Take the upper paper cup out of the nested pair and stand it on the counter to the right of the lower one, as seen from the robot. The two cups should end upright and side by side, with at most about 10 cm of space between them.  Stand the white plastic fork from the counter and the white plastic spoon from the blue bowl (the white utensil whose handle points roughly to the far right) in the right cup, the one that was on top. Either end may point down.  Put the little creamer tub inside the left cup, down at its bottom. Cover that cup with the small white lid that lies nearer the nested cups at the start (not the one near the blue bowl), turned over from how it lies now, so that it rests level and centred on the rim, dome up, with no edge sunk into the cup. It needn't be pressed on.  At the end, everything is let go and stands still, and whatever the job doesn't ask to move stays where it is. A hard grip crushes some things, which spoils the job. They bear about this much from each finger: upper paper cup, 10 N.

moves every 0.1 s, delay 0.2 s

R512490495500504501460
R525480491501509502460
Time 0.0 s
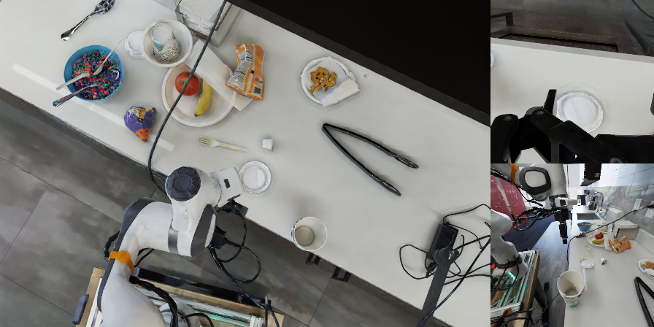C578 R488812284519598500411517542089e439707178

R547475482502520505460
R564472474502529507463
R575479469503538509473
R578486468503543511482
R575495471503543511493
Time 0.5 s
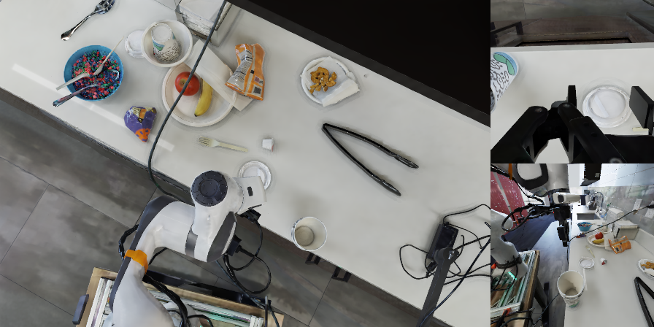C578 R498808281516599500417514555055e438707178

R572500474502541511500
R563505479501531509500
R556508483500522507500
R547509487499514506500
R543510489499511504500
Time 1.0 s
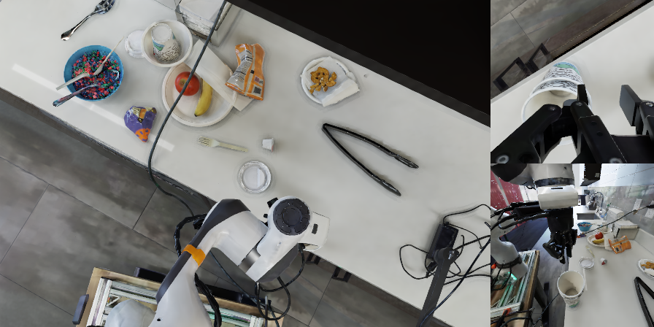C578 R528805267505600501455501589038e443704186

R530506494500507503500
R519503498500504502500
R510500502
R505498503
R504497502
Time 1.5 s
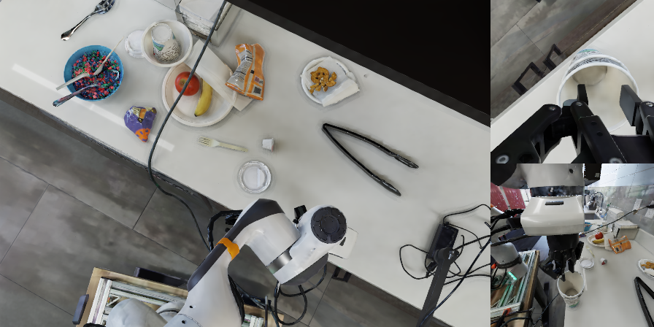C578 R540809263501600499465501594038e450703194

R503497502
R503498501
R502499500
hold
hold
